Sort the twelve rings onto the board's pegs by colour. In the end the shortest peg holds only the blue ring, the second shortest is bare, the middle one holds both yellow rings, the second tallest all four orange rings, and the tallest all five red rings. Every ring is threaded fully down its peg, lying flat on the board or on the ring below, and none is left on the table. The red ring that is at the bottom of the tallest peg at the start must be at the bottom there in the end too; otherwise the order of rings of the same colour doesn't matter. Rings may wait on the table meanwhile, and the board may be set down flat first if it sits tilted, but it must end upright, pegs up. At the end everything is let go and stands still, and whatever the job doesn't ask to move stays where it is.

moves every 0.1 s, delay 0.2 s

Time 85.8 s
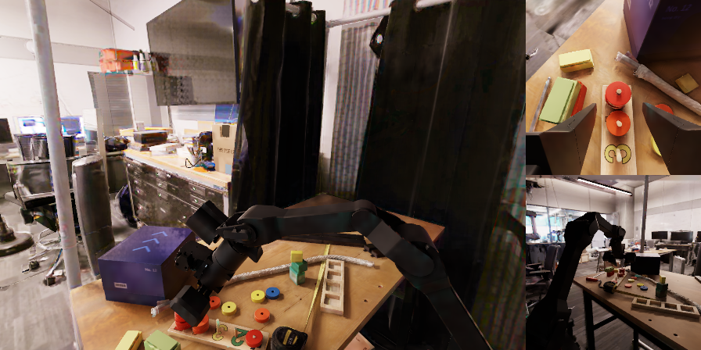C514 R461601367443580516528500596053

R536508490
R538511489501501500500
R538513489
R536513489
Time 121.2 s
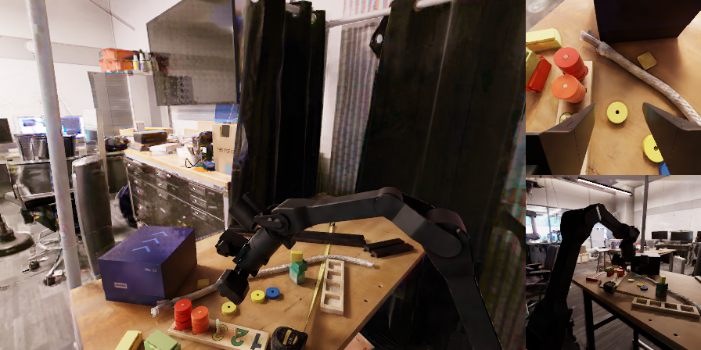C514 R476602381443580518528499596053

R500511500
R499511500
R499512500
R499515501
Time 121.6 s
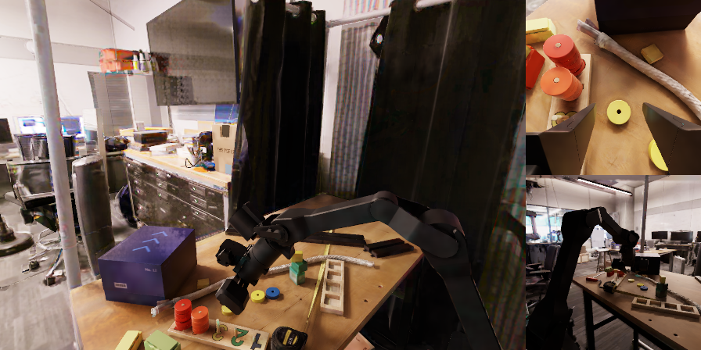C514 R476608381443580518528499596053

R499516501
R500511501
R500509500
R500509500
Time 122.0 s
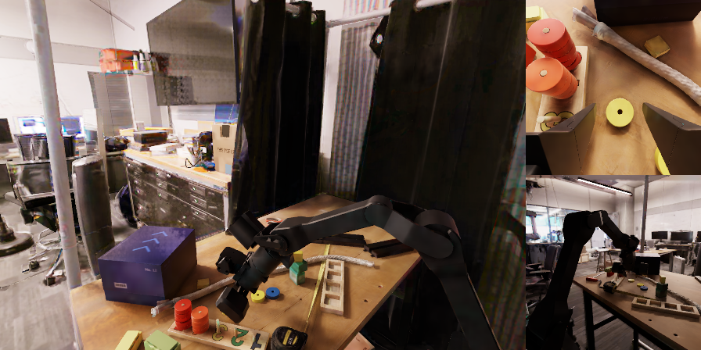C514 R476613381443580518528499596053

R500507500
R500503501
R500501500500500500477
R499501500500500500477
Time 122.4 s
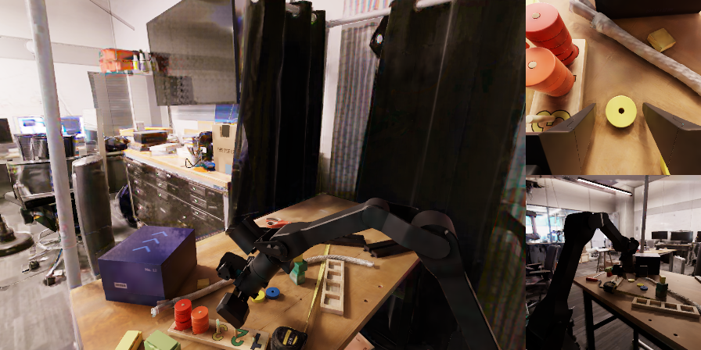C514 R476616381443580518528499596053

R499501500500500500491
hold
hold
hold
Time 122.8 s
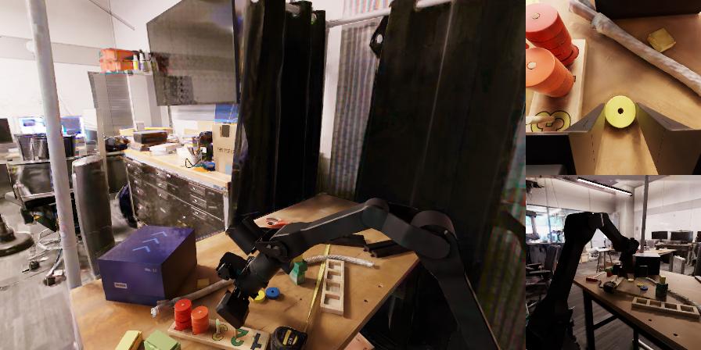C514 R476616381443580518528499596033

R500494499
R501488500
R501485500
R500487500
R500488499
R501487500
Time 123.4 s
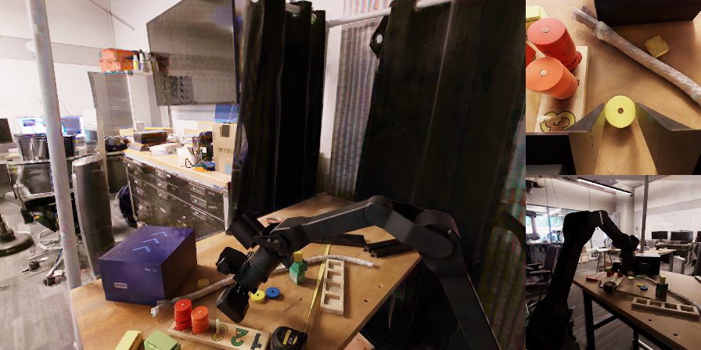C514 R476612381443580518528499596033

R501484500
R501488500
R500488499
R500487499
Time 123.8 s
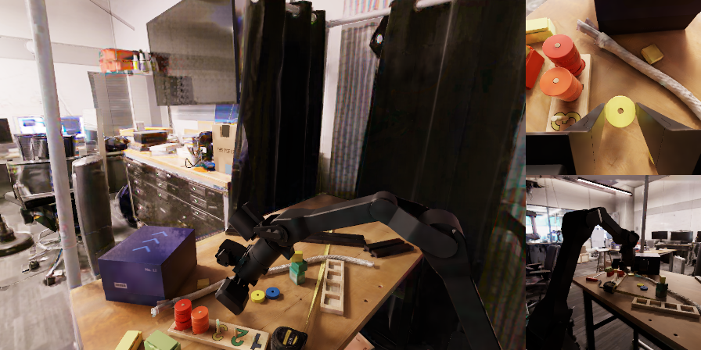C514 R476607381443580518528499596033

R501485500
R500488500
R500494499
hold
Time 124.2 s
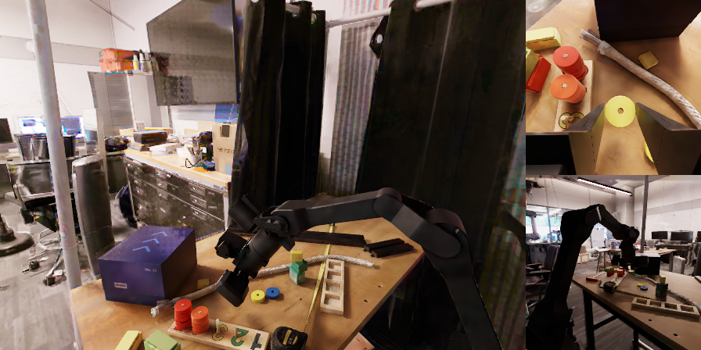C514 R476602381443580518528499596033

hold
hold
R495503481499500499500
R489509446
R488511436498500498500
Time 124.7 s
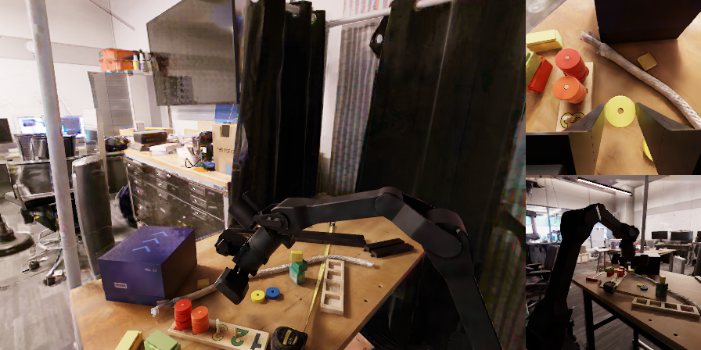C514 R476601380443580518528499596033

R494507464
R500501493
R501499502
hold
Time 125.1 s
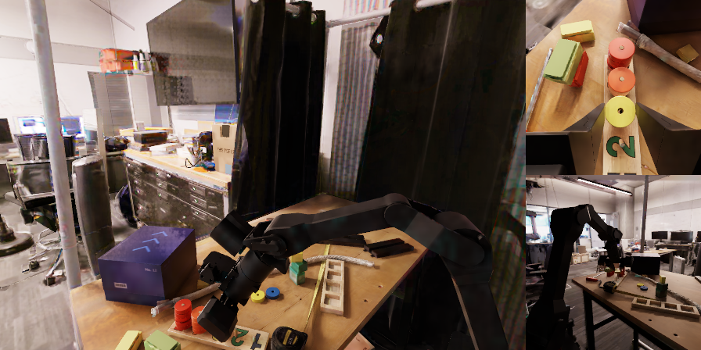C514 R473604363445582516529500596033

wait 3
R500501500
R500502500
R499502500
hold
hold
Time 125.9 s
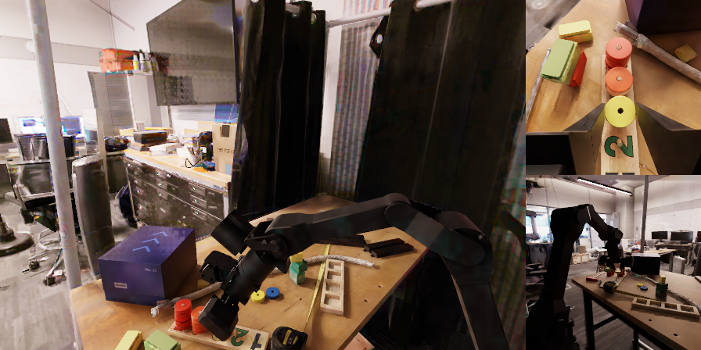C514 R473604363445582517529500596033

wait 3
R500500499
R501501499
R501503500
R501503500
R501504500
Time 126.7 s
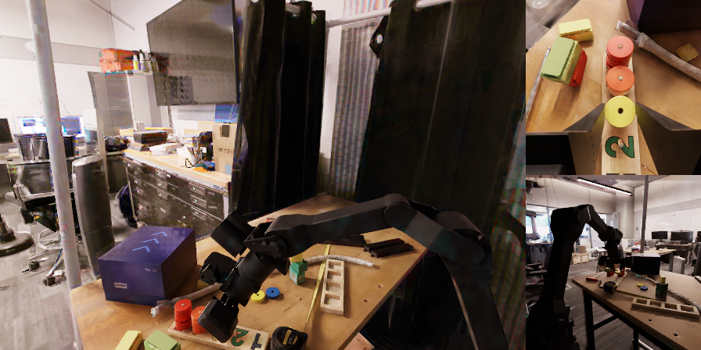C514 R473605363445582516529500596033

R500505500
R500506500
R500503500
hold
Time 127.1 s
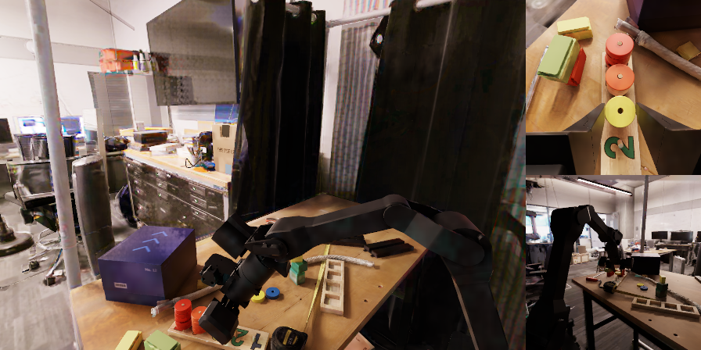C514 R473606363445582517529500596033

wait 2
R500506500
R500512501
R500515501
R500514500
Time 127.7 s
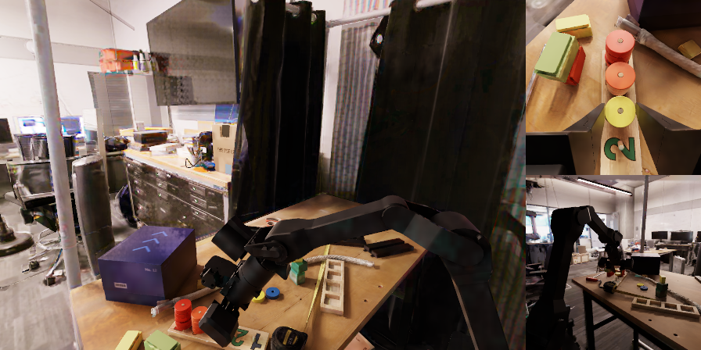C514 R473608363445582517529500596033

R500509500
R500505499
R500502500
R500502500500500500519
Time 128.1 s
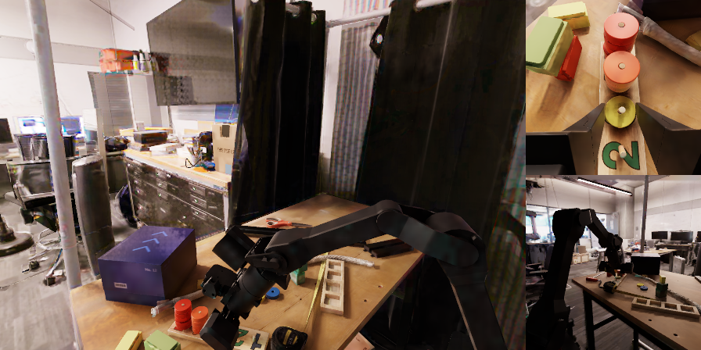C514 R473612363445582517529500596033

R500501500500500500519
R500495500500500500511
R501489500
R501485500
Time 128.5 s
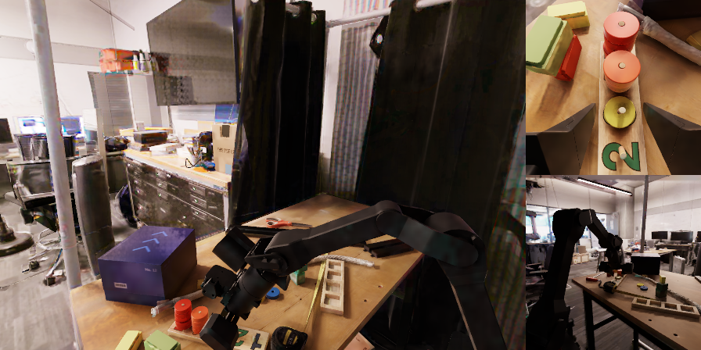C514 R473612363445582517529500596054

R500488499
R500488499
R500487500
R500485500
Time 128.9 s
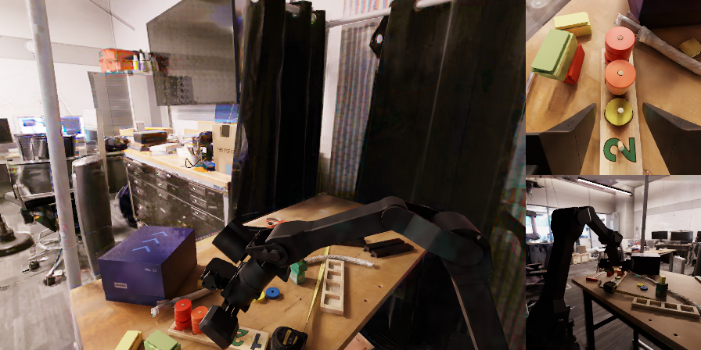C514 R473608363445582517529500596053

R500489500
R500494500
hold
hold
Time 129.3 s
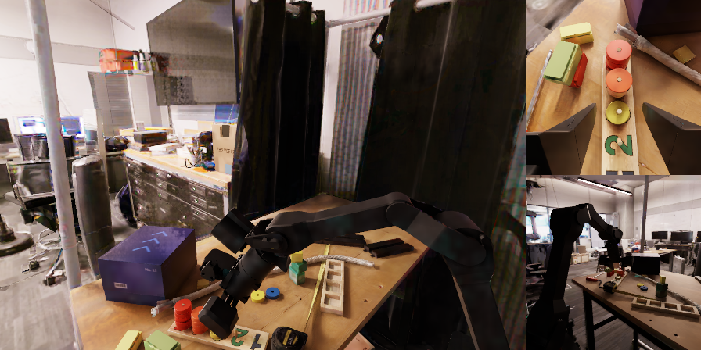C514 R473603363445582517529500596053

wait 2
R502502503500499499500
R507505513500496498500
R514509525501492497500
R521511535501489497500
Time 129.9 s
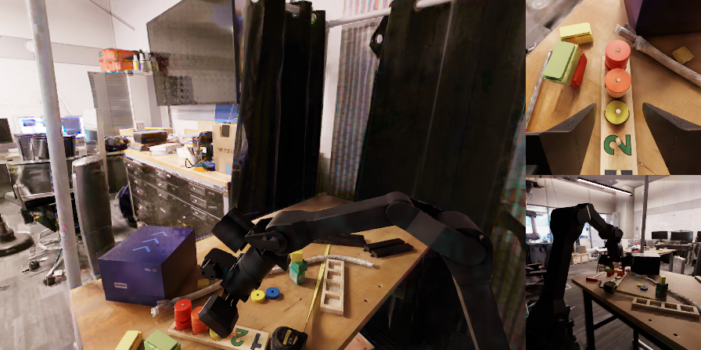C514 R473603364445582516528500596053

R526514540501487497500
R530514541500486498500
R531511539500487500500
R528508533500489502500
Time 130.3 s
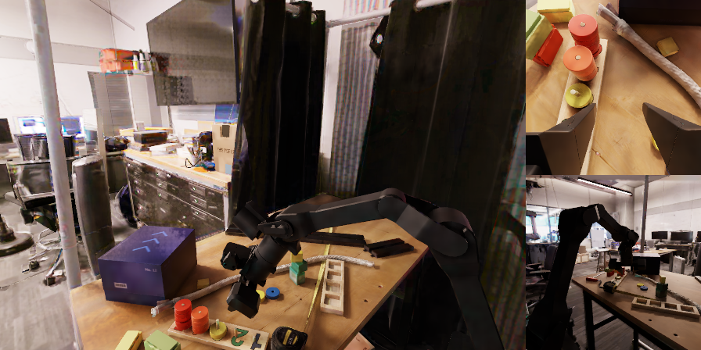C514 R482608378446584508513499599053

R523506525501491502500
R515504514501494502500
R506502505
hold
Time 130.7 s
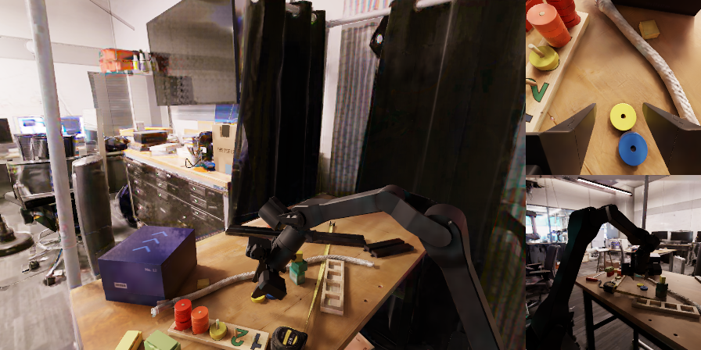C514 R493610390444583500499499600053

hold
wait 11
R500506501
R500511501
R501510501
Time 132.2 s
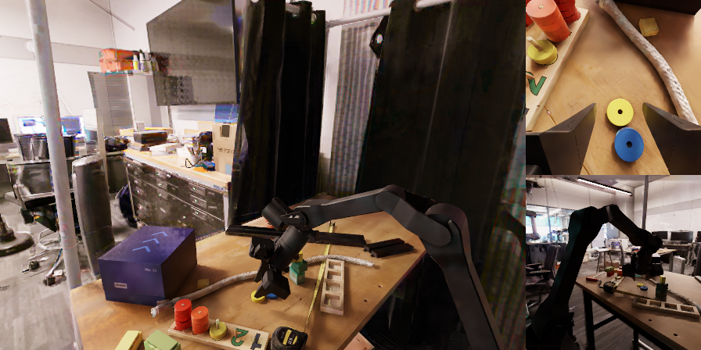C514 R494611391443582500497498600053

R500508501
R499507501
R500507500
R500504500
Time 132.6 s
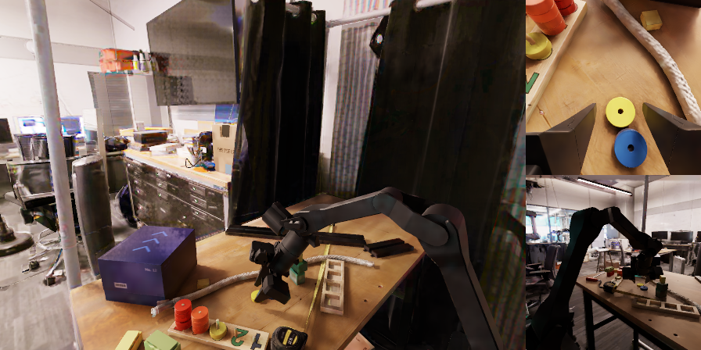C514 R494615391443582500497498600053

R500501500500500499477
R500500500500500500477
R500500500500500500490
hold
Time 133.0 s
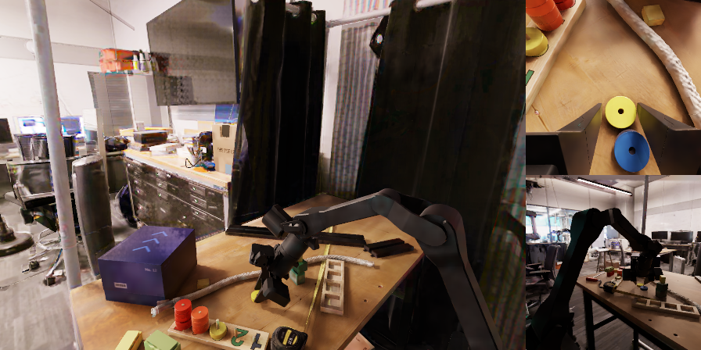C514 R494616391443582500497499600037

hold
hold
R500494500500500500507
R500489499
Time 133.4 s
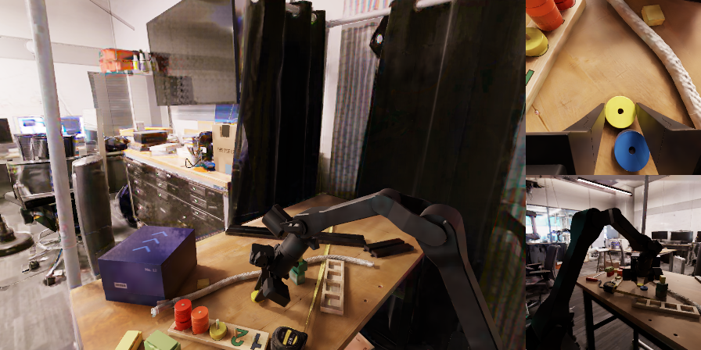C514 R494616391443582500497499600034

R500485500
R501485500
R501485500
R500485499
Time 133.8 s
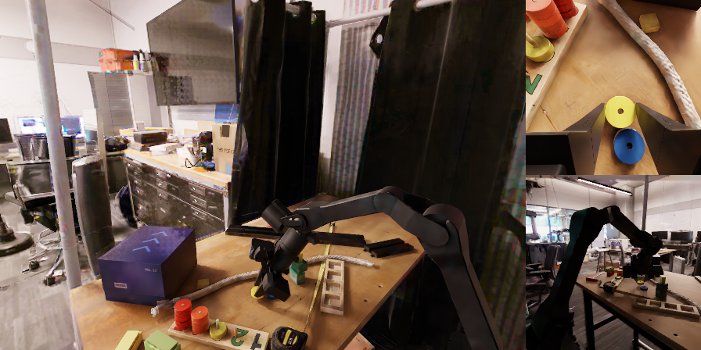C514 R494612391443582500497499600034

R500485500
R501484500
R501485500
R500491500
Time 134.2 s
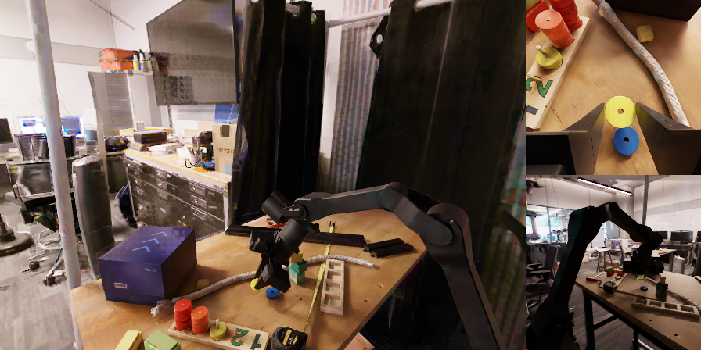C514 R494606391443582500497499600034

R500497500
hold
hold
R497501497500501500500
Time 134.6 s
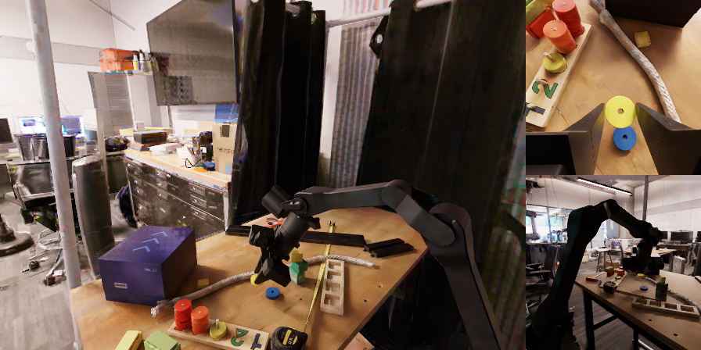C514 R494603391443582500497499600034

R491502490499504499500
R481503480499507497500
R473502470499510497500
R469501464499512498500
R469500460499513499500
